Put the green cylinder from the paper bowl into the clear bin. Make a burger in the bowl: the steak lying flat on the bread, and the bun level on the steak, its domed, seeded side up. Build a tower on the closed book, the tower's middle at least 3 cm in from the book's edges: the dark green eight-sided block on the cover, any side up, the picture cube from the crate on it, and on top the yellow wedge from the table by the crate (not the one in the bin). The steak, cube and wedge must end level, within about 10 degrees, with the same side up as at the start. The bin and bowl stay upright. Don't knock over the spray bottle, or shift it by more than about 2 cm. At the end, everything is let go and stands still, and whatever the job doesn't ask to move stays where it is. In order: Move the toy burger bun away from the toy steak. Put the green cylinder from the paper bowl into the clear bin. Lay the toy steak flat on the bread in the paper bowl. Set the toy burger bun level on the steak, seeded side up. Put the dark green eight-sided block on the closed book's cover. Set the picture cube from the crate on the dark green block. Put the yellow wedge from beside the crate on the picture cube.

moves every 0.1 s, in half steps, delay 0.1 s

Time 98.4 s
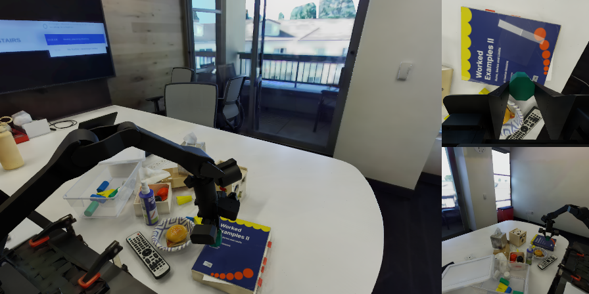C526 R496634373515599498482501402034

R498492470499488498500
R499496489
hold
hold
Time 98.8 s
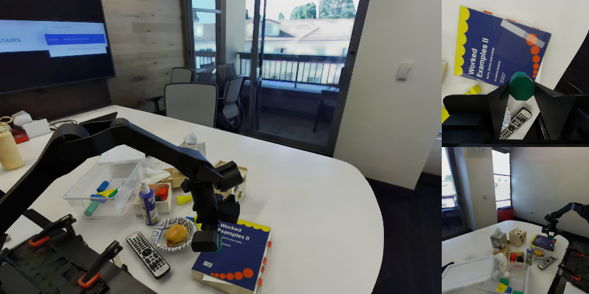C526 R496632367516599499490500400034

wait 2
R501524502
R503566501
R500578500
R497546499
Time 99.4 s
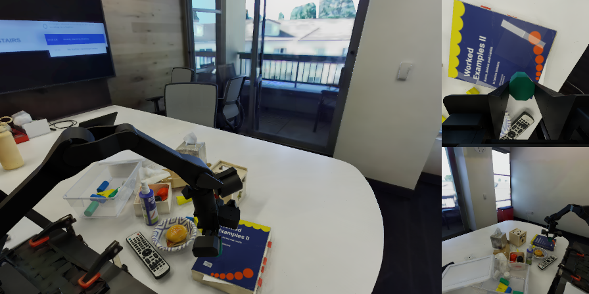C526 R496640367516599499490501400034

R500510500
hold
hold
hold
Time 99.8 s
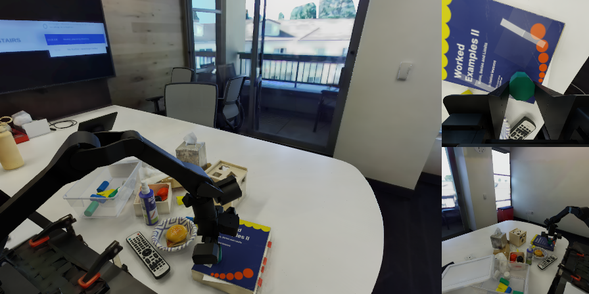C526 R496643367516599499490500400034

R500504500
R499508498
R500510500
R498510501
R502506499
hold
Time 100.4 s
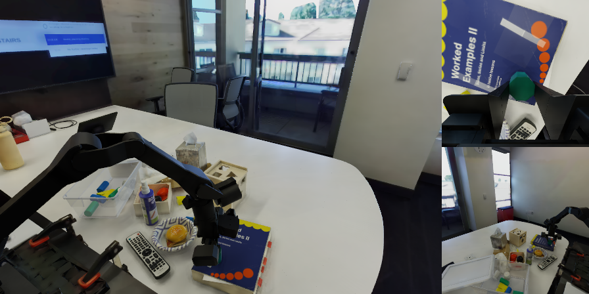C526 R496645367516599499490500400034

hold
hold
hold
hold
R501500502500500500517
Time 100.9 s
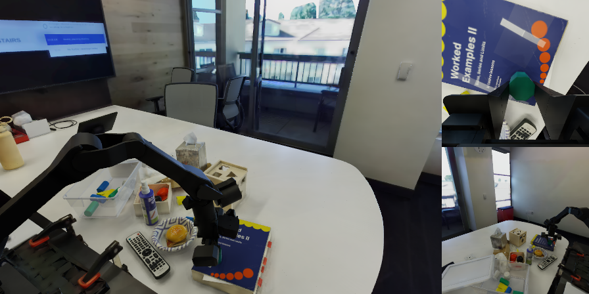C526 R496645367516599499490500400034

R500500500500500500517
R500500500500500500511
hold
hold
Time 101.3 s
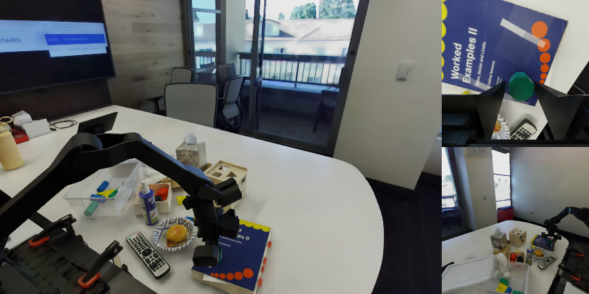C526 R496645367516599499490501400050

hold
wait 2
R500488500
R500476500
R500470500
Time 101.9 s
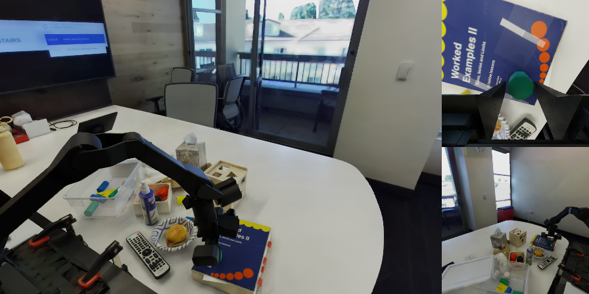C526 R496645367516599499490500400049

R500470500
R500478500
R502482499500500500490
R502482499500500500490
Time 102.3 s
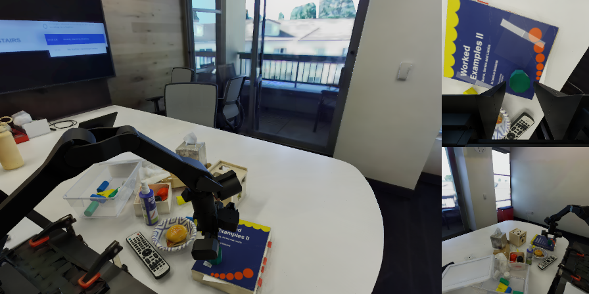C526 R496639367516599499490500400049

R503486501
R501494502
hold
hold
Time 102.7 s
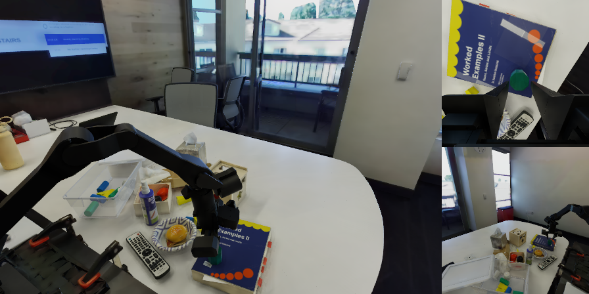C526 R496637367516599499490500401039

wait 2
R498498510
R487492537501502502500
R476486574503504501500
R458482610504504500500
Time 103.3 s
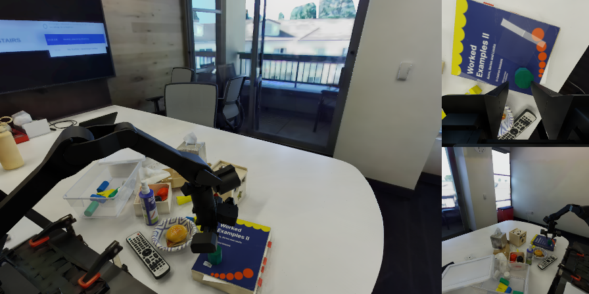C526 R494636372515599499489501401039

R438476636505506502500
R416472651505508502500
R394466657505508502500
R376464655507510501500
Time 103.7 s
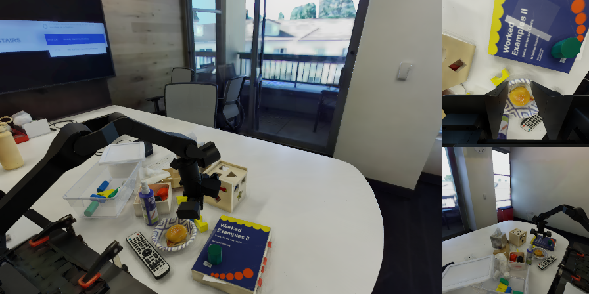C526 R480631399514599502485504401039

R360466645505510502500
R350466630506508504500
R349468610504508503500
R358470588504508503500
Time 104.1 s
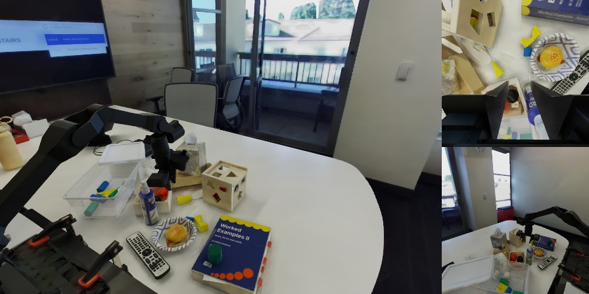C526 R452625427513599504480507402039

R376476565504506503500
R408484543503506501500
R444490523
R478494509
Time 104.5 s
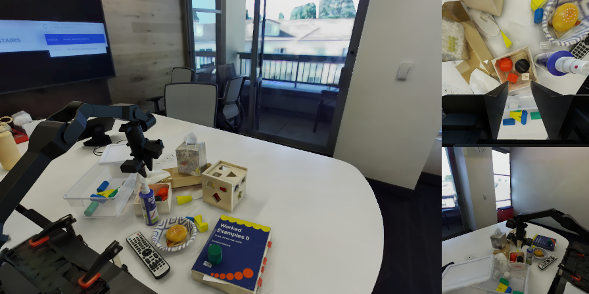C526 R429620439512599506476508403039

hold
hold
hold
hold
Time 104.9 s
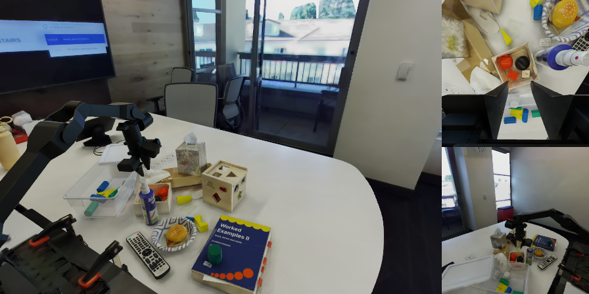C526 R428620440512599506475508404039

R491548495493500504500
R473634482479502508500
R466658472475502508500
R479594479484502503500
R496520497
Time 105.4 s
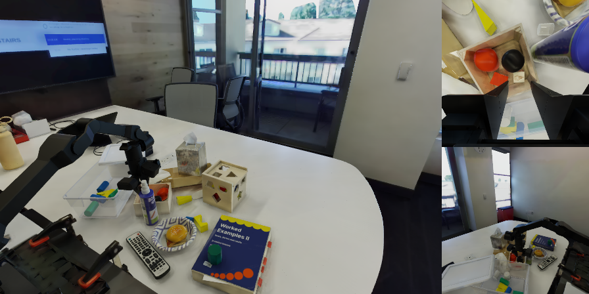C526 R423642435508599493474495404039

R503492505
R501496502
hold
hold
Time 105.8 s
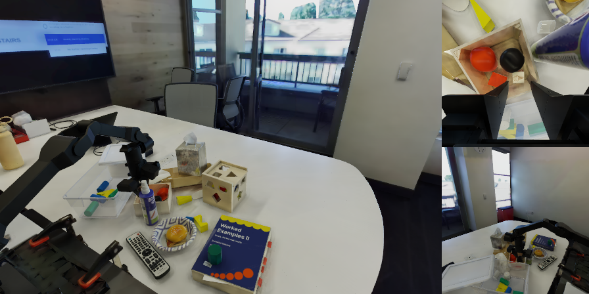C526 R423643436508599493474495404039

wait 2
R501526502
R503576501500502500500
R503592496497504499500
R502554495
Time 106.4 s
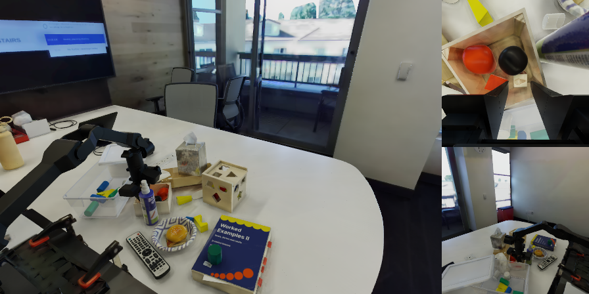C526 R423651436509599493473496404039

R503512501
hold
hold
hold
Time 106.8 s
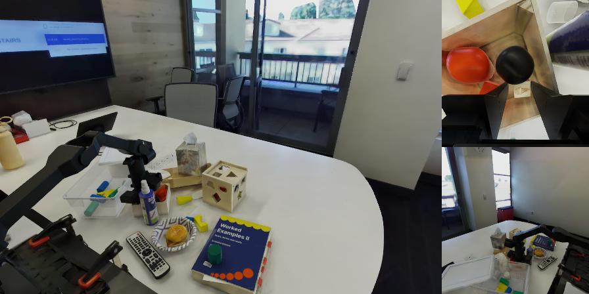C526 R424655435509599492472494404039

R498500501500500500494
R498500501500500500494
R500500500500500500488
R500500500500500500488
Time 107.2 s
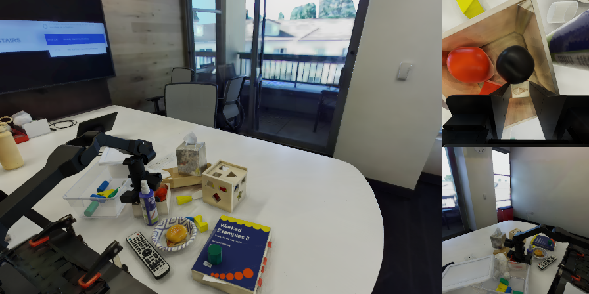C526 R424655435509599492472495404029

R499500498500500500488
R500500500500500500488
R499500498500500500488
R500500500500500500494
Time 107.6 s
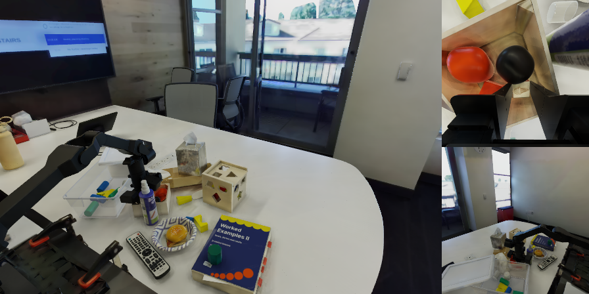C526 R424655435509599492472495404025

R500502500500500500494
R501488502500500500494
R499476498500500500504
R500468500
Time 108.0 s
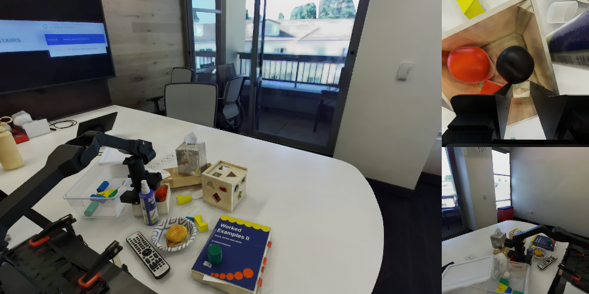C526 R424655435509599492472495404025

R500468500
R500470500
R500470500
R500472500502500499500
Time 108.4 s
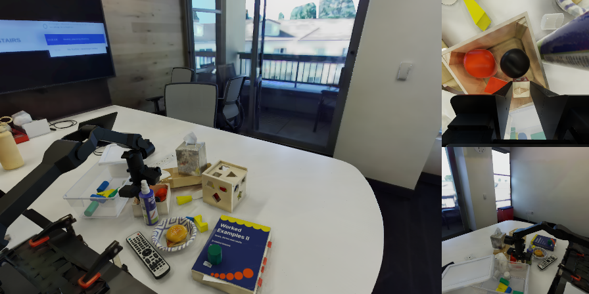C526 R424648435509599492472495404025

R500470500
R500470500
R500470500
R500468500
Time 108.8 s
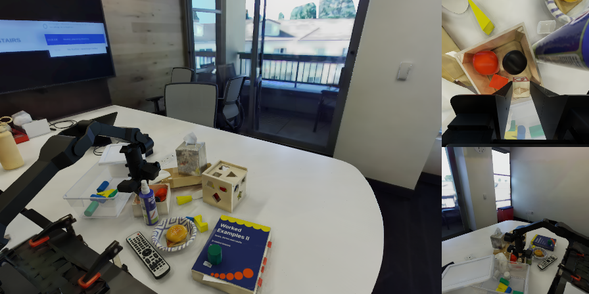C526 R424643435509599493472496404025

R501470502503500501500
R501484502
R500496500
hold
